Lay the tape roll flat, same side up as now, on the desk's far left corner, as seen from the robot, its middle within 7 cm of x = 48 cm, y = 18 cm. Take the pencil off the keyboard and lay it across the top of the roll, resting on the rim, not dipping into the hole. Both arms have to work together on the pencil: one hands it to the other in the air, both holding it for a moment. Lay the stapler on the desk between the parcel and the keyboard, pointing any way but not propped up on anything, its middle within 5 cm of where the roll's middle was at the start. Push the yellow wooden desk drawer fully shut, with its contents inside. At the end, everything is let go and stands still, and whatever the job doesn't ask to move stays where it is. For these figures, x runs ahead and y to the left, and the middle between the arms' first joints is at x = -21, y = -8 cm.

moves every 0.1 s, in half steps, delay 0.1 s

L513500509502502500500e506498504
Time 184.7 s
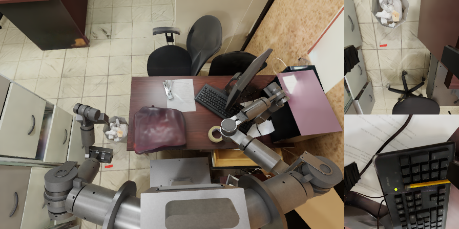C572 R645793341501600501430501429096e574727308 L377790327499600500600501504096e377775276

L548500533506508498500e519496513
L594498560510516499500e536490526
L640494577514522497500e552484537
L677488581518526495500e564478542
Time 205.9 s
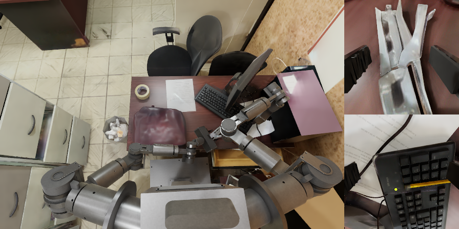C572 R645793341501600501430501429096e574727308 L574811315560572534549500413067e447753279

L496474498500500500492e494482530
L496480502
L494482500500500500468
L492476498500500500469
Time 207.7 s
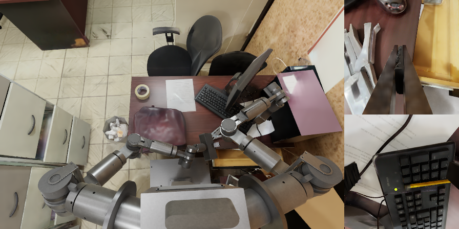C572 R645793341501600501430501429096e574727308 L579802292568571515515507401000e446744291

L489548355514568503500e515460521
L468556372512562505500e515462517
L456554395510554505500e515464515
L451554421508544504500e511468513
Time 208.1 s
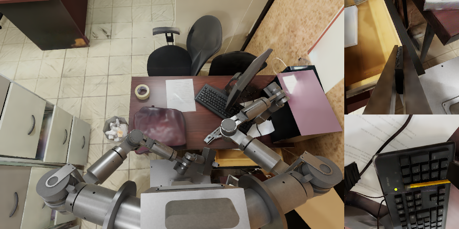C572 R645793341501600501430501429096e574727308 L575812261567573487466515407000e449735295

L457542447504530502500e507478510
L472524474504516502500e504486506
L490508493502506500500e502494502
hold
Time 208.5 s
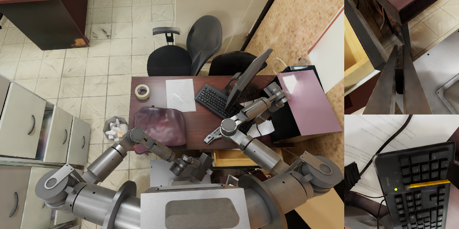C572 R645793341501600501430501429096e574727308 L568819251562574476448517416000e451731297

hold
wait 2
L508508498
L516518497
L512516495
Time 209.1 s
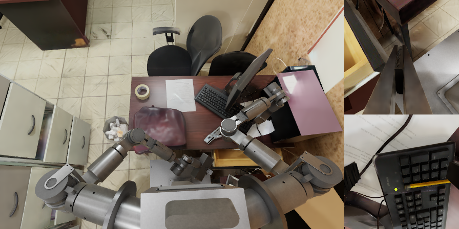C572 R645793341501600501430501429096e574727308 L569821251563574476448517416000e452731296

L512516497
L516518497
L514516495e509516479
L514516495e507520476
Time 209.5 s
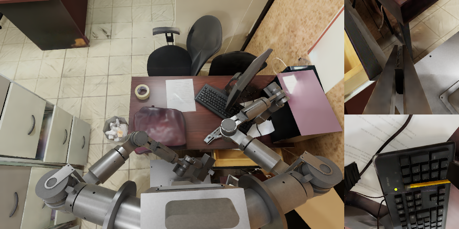C572 R645793341501600501430501429096e574727308 L572825250563574476447517417000e456731292

L516518493
L514516497
L512514503
L513514509e507514480
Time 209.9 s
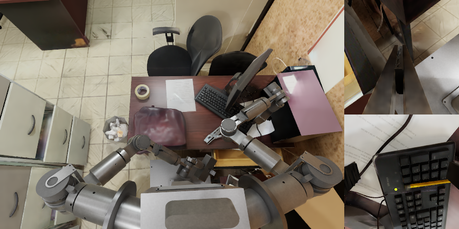C572 R645793341501600501430501429096e574727308 L575828250563574475448517416000e459733287

L507508516504502500500e495522488
L501500518504500500500
L500500526510500501500
L500500530516500501500
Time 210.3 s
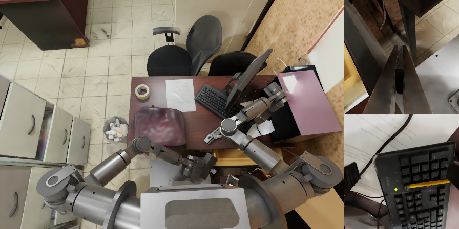C572 R645793341501600501430501429096e574727308 L577830254562575478447519417000e459735285

L499500522512500501500e484522499
L499500522512500501500e482528497
L501498524514498499500
L499500520512498499500
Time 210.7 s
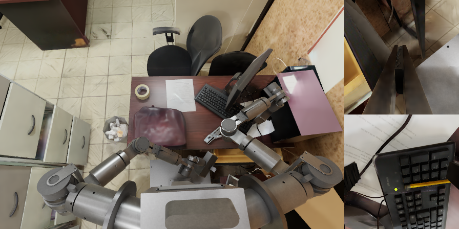C572 R645793341501600501430501429096e574727308 L576830259562577487447529420000e457738285

L499502520512500501500
L498500526514500501500
L499500522510500501500
L499500522510500501500
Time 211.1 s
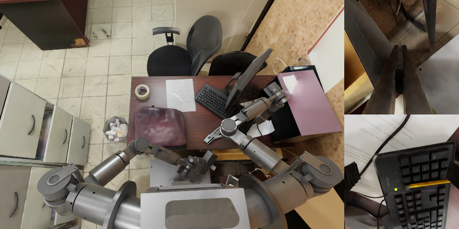C572 R645793341501600501430501429096e574727308 L576830264562578494447536423000e456739285

L500500528514500501500e491520491
L501500522512500501500e491522489
L499502518512500499500
L498500526514500499500
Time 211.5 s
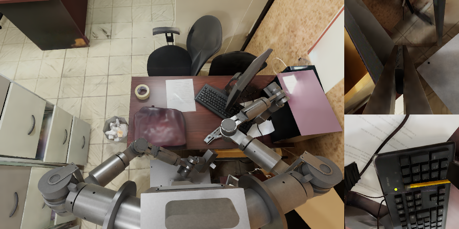C572 R645793341501600501430501429096e574727308 L576830270561579502446544428000e455742284

L499500520512500501500
L499500522512498501500
L500500526516498501500
L501502520514500501500
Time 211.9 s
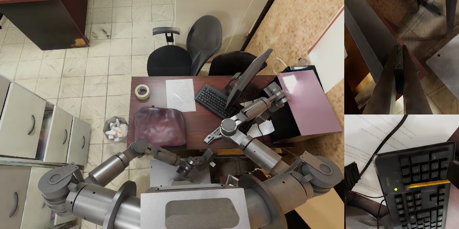C572 R645793341501600501430501429096e574727308 L576830275561578511447551433000e454743283

L499500520512500501500
L498500526514500501500e495516490
L501500522512500499500e493518488
L499502518512500499500
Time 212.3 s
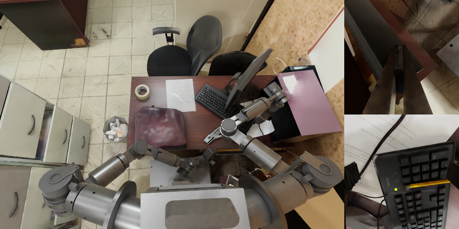C572 R645793341501600501430501429096e574727308 L576830280561577520446558439000e454745282

L498502526516500501500
L499502522512500501500
L499500518508500500500
L499500520508500500500
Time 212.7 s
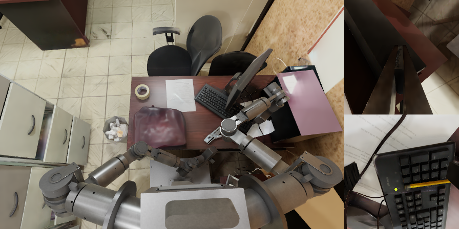C572 R645793341501600501430501429096e574727308 L576830285561575527446564445000e454746280

L499500518e494510494
L499500514e494510496
L500502506
hold
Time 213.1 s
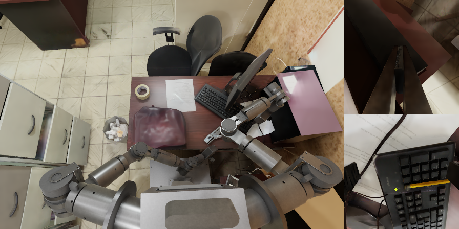C572 R645793341501600501430501429096e574727308 L576830287561574528446565447000e454747280

L500500500
hold
hold
hold
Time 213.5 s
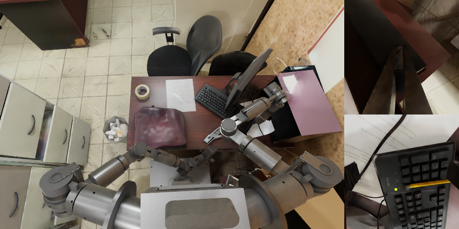C572 R645793341501600501430501429096e574727308 L575830287561574529446565447000e454747280

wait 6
L501496488496502500500
L501492478
L501494486
L499488488494500500500
L499478484490500499500
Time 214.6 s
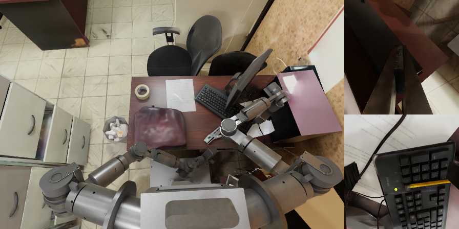C572 R645793341501600501430501429096e574727308 L576828283561575526446564445000e453747280

L498484492492500500500
L498484492492500500514e490504507
L497476490492500500506e487504509
L497482492494500500500
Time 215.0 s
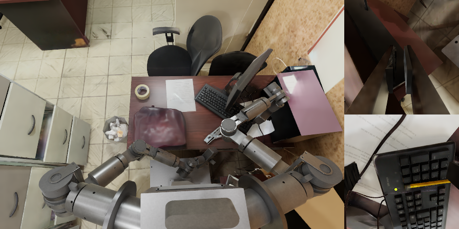C572 R645793341501600501430501429096e574727308 L575824281561576521446560441007e452746283

L498482496494500500500
L496476496492500500506
L498482498494500500506
L498482500494500500512
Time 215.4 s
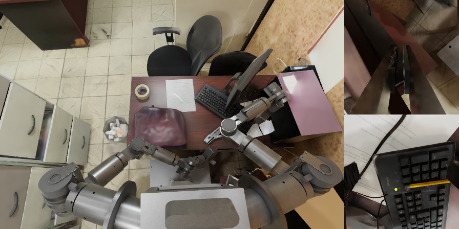C572 R645793341501600501430501429096e574727308 L575819279562577517447557437006e451744286

L496474500494500500510
L496480502
L496480502496500500512
L496476502492500500512
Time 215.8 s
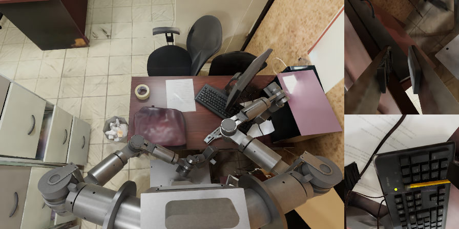C572 R645793341501600501430501429096e574727308 L574815279562577514447554435022e450743289

L498480504
L496480502496500500510e492500507
L496476502494500500510e489498509
L498484502
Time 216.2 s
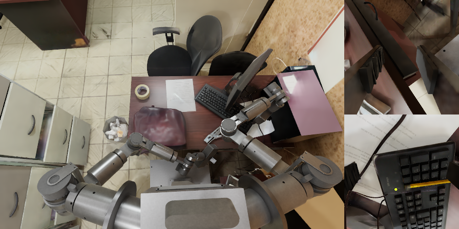C572 R645793341501600501430501429096e574727308 L573810279562578511447552433038e448741291

L498494502
hold
hold
hold
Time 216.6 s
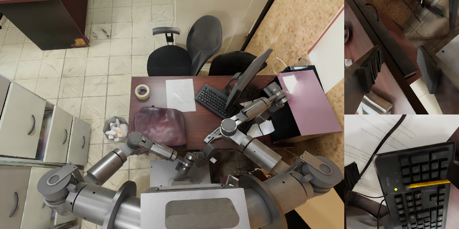C572 R645793341501600501430501429096e574727308 L573808279562578510447551432039e448741292

Re500500500
R498500500500506500500e498500500
R496502502500514500500e496498498
R494504504500520500500e496496498
R490504503500524500500e494496496
R490504503500528500500e492496496
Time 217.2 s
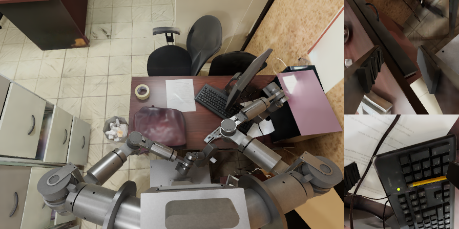C572 R644793342501600501422501438096e573727307 L573808279562578510447551432039e448741292

R488504503500532502500e494494496
R486504503500536502500e492494496
R486506505500540500500e490494493
R484506505500542500500e489494491
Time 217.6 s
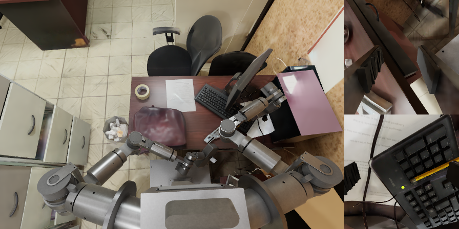C572 R642794343500600500408500461096e572726306 L573808279562578510447551432039e448741292

R484506505500544502500e490494493
R484506505500546502500e490492493
R482506505500546500500e489492491
R482506505500544500500e487492489
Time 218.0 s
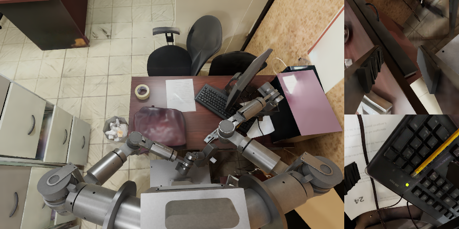C572 R638796344500600500400500496096e570724305 L573808279562578510447551432039e448741292

R482506505500544502500e491492491
R482506505500544502500e491494491
R484506505500542500500e489494491
R484506505500540500500e491494491
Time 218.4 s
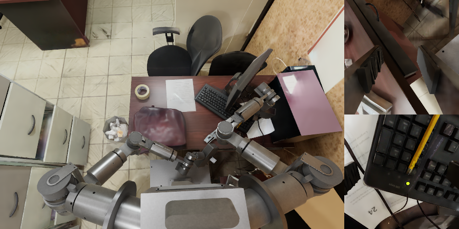C572 R634797345499600501405499531096e567723303 L573808279562578510447551432039e448741292

R484504505500538502500e491494491
R486504503500534502500e492494494
R488504503500528500500e492494494
R490502503500524500500e492496494
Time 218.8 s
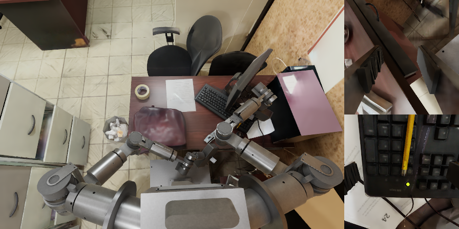C572 R631798346499600501418499557096e566721302 L573808279562578510447551432039e448741292

R492502502500520500500e494496496
R494502502500514500500e496498496
R494502502500508500500e498500498
R498500500e498500498
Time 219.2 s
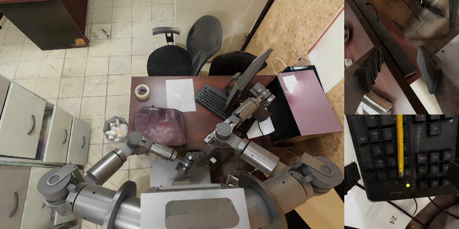C572 R630799347499600501426499567096e565721301 L573808279562578510447551432039e448741292

hold
hold
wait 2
R500500500500500500460
R500500500500500500460
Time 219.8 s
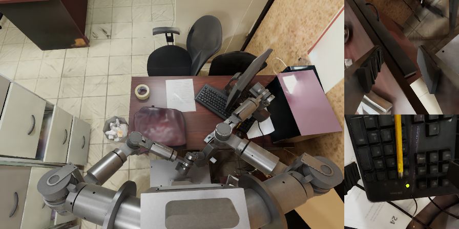C572 R629799347499600501426499568083e564721300 L573808279562578510447551432039e448741292

R500500500500500500460
R500500500500500500460
R500500500500500500476
R500500500500500500490
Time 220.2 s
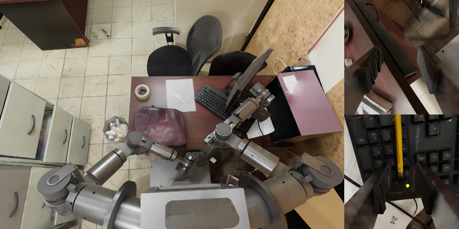C572 R629799347499600501426499568022e564721300 L573808279562578510447551432039e448741292

hold
hold
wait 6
R502518500e502504500
R506552500500498498500e504510500
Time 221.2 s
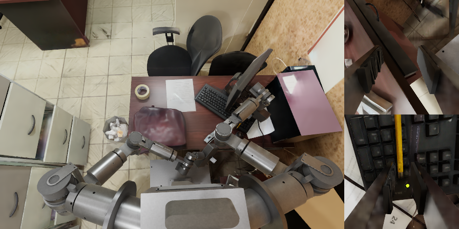C572 R630799347499600501426499568016e565721300 L573808279562578510447551432039e448741292

R506556496e504510498
R500526496e502504500
R500504498
R500500500
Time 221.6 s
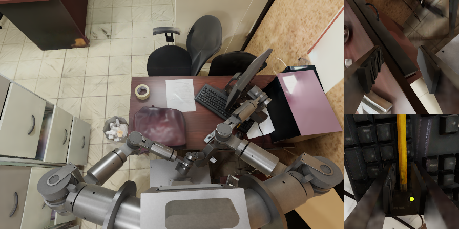C572 R630807346500600501426499567016e565722300 L573808279562578510447551432039e448741292

hold
hold
R500500500500500500489
R500500500500500500489
hold
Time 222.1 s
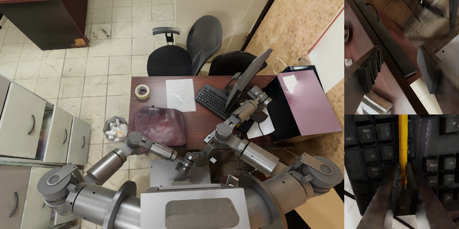C572 R630807346500600501426499567007e565722300 L573808279562578510447551432039e448741292

hold
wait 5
R500484500e498496500
R500456500e498490502
R500452502e498490502
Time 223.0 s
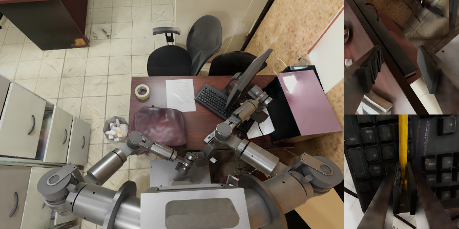C572 R630804346500600501426499567007e565722300 L573808279562578510447551432039e448741292

R502476502e500494502
R502496500
hold
hold
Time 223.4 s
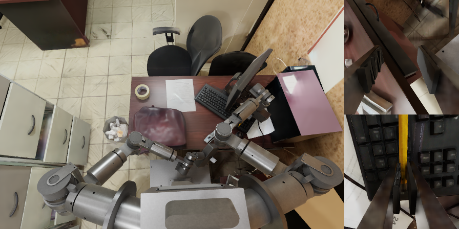C572 R631800346500600501426499567007e565720301 L573808279562578510447551432039e448741292

hold
R492498498500500504500e500498502
R472490492499498514500e500494504
R451480487503496524500e500490506
R431468486506494532500e500486506
R417454485508490539500e500484508
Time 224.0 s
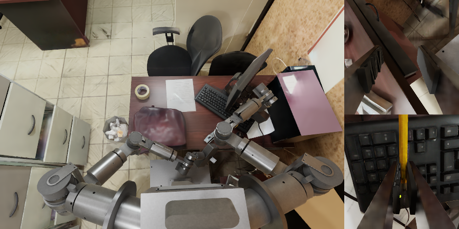C572 R622797344485599502425488565007e565719302 L573808279562578510447551432039e448741292

R411440488511486543500e501482510
R408428492517484545500e501482512
R414420495521484543500e501482510
R426420497522484537500e502482508
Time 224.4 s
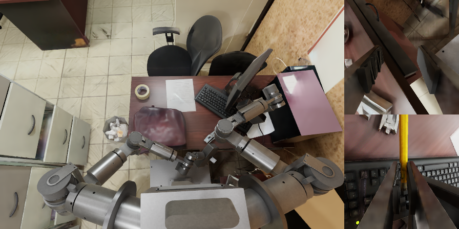C572 R601782341452587508428456553006e565715304 L573808279562578510447551432039e448741292

R442426496522484529500e500484508
R458442495519488523500e500488506
R478466499511494513500e502494504
R494488500e500498500
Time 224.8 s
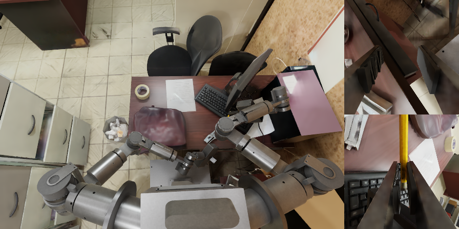C572 R589768340434573514435434538006e565712305 L573808279562578510447551432039e448741292

hold
hold
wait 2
L501496512490490497500e494502504
L503484544463466490500e477512509
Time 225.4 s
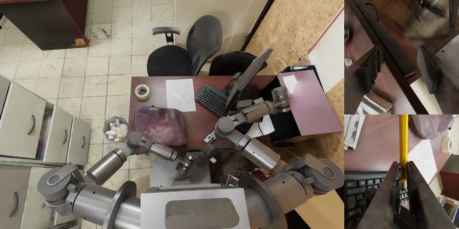C572 R589767340433573514435433537006e565712305 L573808280562578510448550431039e447741292

L503470582433438482500e461522512
L495464612417420479500e451528513
L486466623415420479500e449528511
L481472611427434479500e455524509
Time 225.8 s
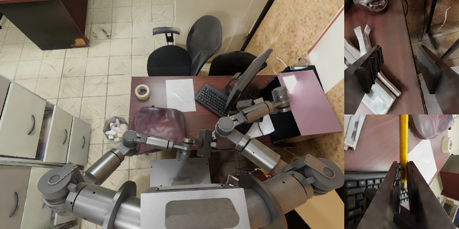C572 R589767340433573514435433537006e565712305 L573801299570571503497507400039e439745295

L483482573455458485500e470516504
L492494530484484495500e488506501
L498500504
hold
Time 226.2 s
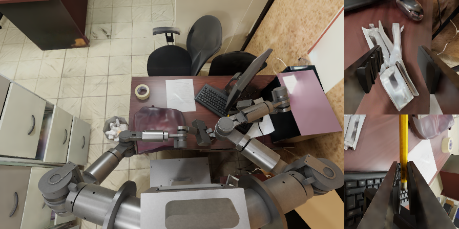C572 R589767340433573514435433537006e565712305 L570798312575566502522478405039e433748296

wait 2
L502492506494496498500e502498502
L509472519478484495500e502494504
L514448535461470490500e506490506
L519424545447462483500e503488508
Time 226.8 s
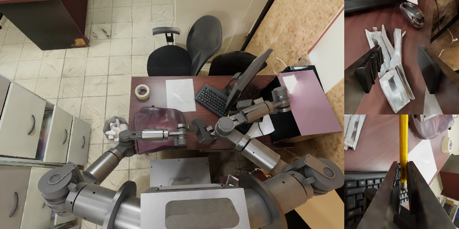C572 R589767340433573514435433537006e565712305 L571794315577564501530466411039e434747297

L521410551437458480500e503486508
L519404551431458478500e505486508
L515406549433460478500e503488508
L511418545439468482500e505488508
